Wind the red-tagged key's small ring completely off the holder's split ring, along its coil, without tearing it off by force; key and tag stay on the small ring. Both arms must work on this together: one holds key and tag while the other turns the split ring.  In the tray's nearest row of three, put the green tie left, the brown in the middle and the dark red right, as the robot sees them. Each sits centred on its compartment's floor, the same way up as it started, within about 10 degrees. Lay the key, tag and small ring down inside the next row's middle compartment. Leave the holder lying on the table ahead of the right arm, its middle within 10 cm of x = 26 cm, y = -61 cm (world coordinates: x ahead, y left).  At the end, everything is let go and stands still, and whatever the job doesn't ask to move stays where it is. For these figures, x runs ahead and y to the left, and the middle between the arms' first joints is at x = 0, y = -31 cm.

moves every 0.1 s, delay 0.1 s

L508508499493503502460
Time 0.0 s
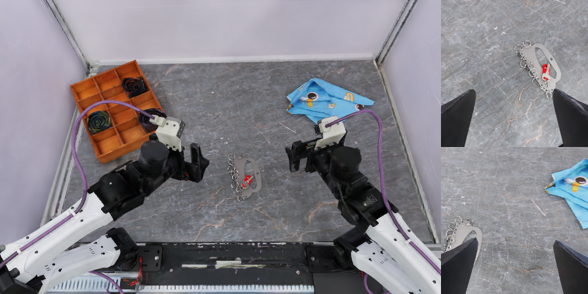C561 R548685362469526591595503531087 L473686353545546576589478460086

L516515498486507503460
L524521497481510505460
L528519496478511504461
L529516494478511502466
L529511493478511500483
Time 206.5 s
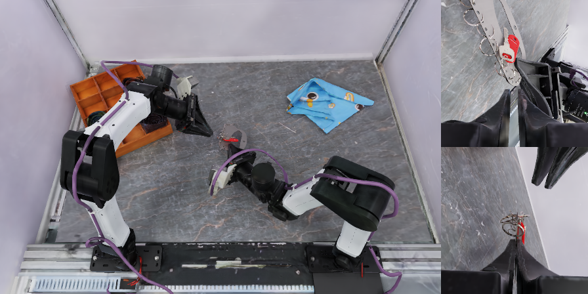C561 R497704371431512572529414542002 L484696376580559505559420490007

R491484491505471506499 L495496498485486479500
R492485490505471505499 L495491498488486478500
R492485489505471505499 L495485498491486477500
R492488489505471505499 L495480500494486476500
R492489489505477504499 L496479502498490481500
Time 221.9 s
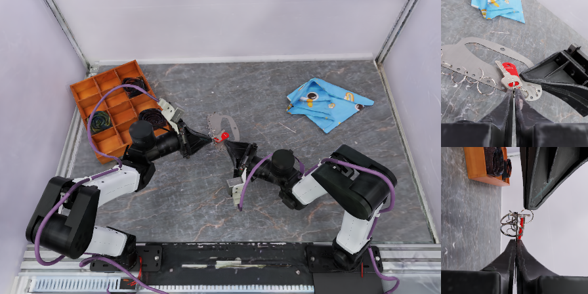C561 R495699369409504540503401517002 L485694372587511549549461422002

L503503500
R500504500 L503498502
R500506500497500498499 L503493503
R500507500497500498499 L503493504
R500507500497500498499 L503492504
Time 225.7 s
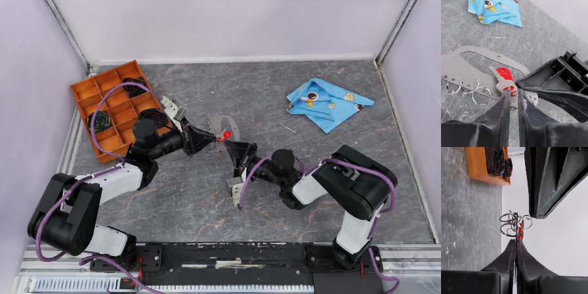C561 R495700369409504541503402518002 L487692373587509548547461421007

L500509500497500501500
L500506500
L499504499
L499502499
hold
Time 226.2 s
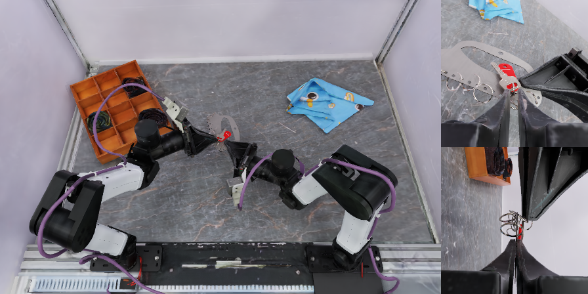C561 R495700369409504541503402518002 L488695373587511548548460422007

hold
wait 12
L500501499500500500492
L500501499500500500492
hold
hold
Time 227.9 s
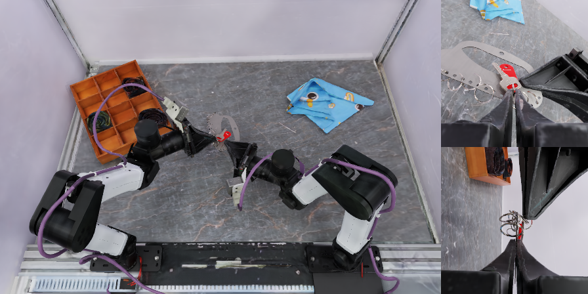C561 R495700369409504541503402518002 L487695373587511549549460422002

hold
hold
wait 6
R500499500498500501499 L499500499501501502499
R500500500495499503499 L498499499503502503499
R500500500493499504499 L498498499505503504499
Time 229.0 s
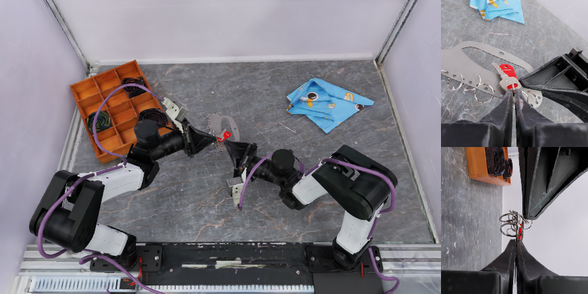C561 R495700369409504540504402518002 L487695373587511548548460422002

R500499501491499505499 L498498499508505505499
R501499502490499505499 L498497499510506505499
R501498502490499505499 L498496500512507506499
R501497502493500504499 L499495501510506505499
R501497503496500503499 L499495503508504503499
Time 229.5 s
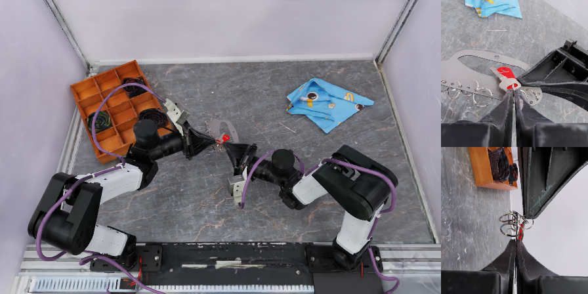C561 R494700368408504538507404528002 L487695371589512544545468417002

R501497504 L499495504506502502499
R501496504 L500495505504501501499
R502496504 L500494506504500501499
R502496505 L499494506503500501499
R502496504 L500494506
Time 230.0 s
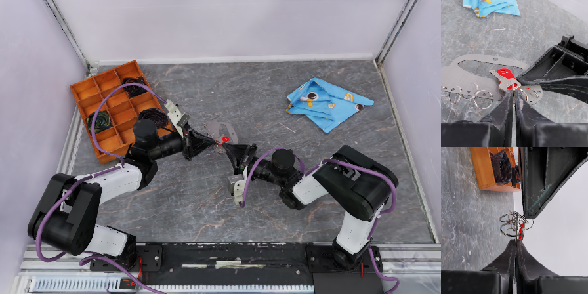C561 R494701368407504537509405531002 L487695371590512542544471415002

R501496504 L500494505
R500497502 L500495504
R499498501 L500497502
L500498502
hold
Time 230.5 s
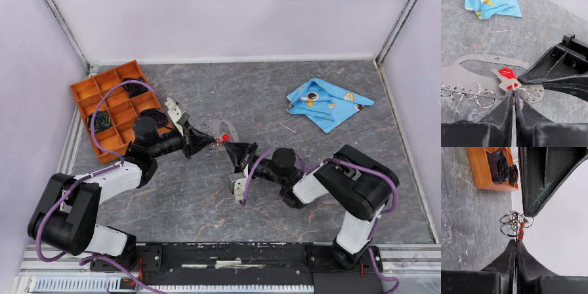C561 R494700369407503538510405531002 L487694372590512542544473414001

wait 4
L499500500
L498500500
L498500499
L497500498
L497500498
L496500498
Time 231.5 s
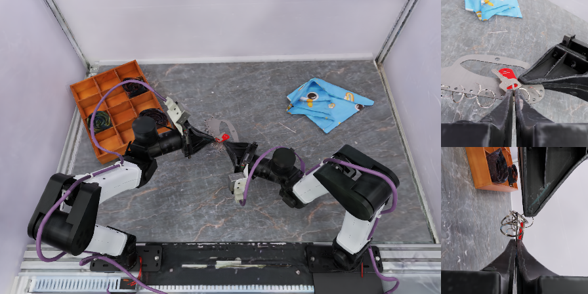C561 R494699369407503538510405531002 L487694372590512542544473414001

L497500498
L497500498
L497500498
L497500498
L498501498
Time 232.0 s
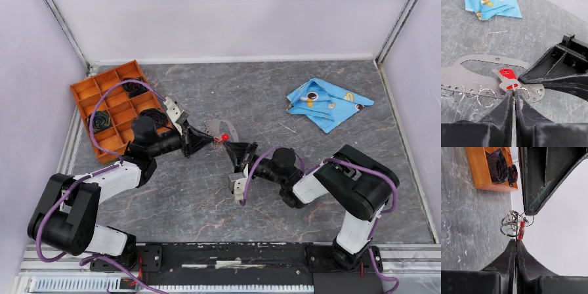C561 R494699369407503538510405530002 L486693372590511542543474414001

L499502498
R500503500 L499504498
R500503500 L499504498
R501503500 L499504498
R501503500 L500504499
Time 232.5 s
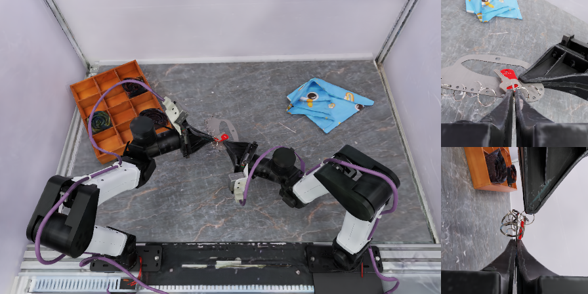C561 R494699369407502538510405530002 L486693372590511542544474414001

R500502500 L500503499
L500503500
L500502500
hold
hold
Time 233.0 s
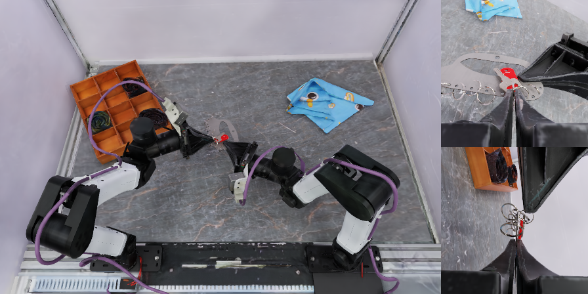C561 R494699369407503538510405531002 L486693372590511542544474414001

hold
R501501500497499501499 L499501500499494501499
R501501500494499502499 L498501500498488501499
R500501500491498503499 L498500499497483502499
R501500501489497504499 L498499500496479503499
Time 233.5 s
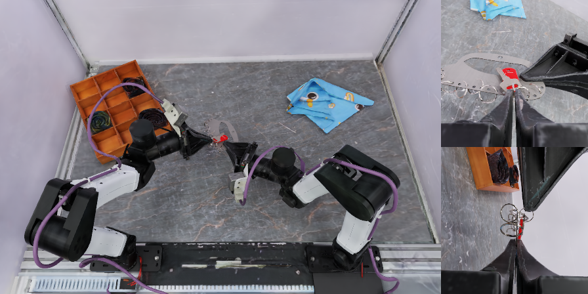C561 R494700368407503537510406533002 L485694371588512547548474416001

R501500502488497504499 L498498502496478503499
R501500502488497504499 L497499503496477503499
R501501502487497504499 L496501503496477503499
R501502502487497504499 L495502502497476503499
R502501502487497504499 L495501503497476504499
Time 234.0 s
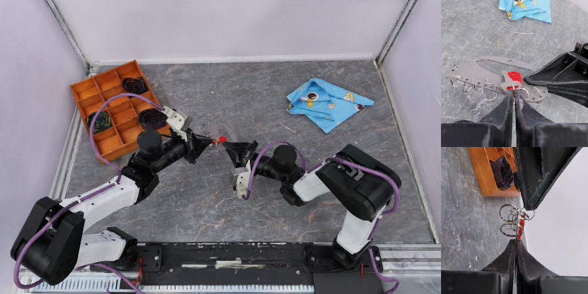C561 R494700368406502534514411543002 L484693371573517566568478430001

R502500502487497504499 L494500503498476504499
R501500501490497503499 L494500504498481503499
R501498502493498502499 L493499505498486501499
R501496503496499502499 L494498506498491500499
R501495502 L497496504499494499499
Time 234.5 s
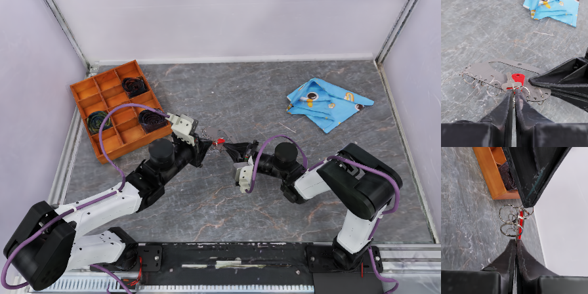C561 R494701368405503531515417554002 L484694370559521578581481444001

R501495502 L498496503499496499499
R501495502 L498495503499496499499
R501495502 L498495503500497499499
R502495502 L498495503
R502496502 L499497503
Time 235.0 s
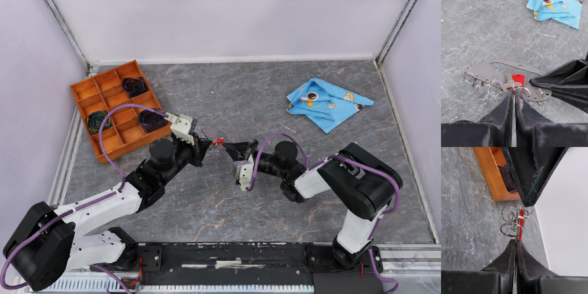C561 R494701369405503531515418556002 L483694370557521580582480447001

R501497501 L499498502
hold
hold
hold
R500499500499501501499 L500501501501497501499
R500500500496501501499 L500501501503495502499
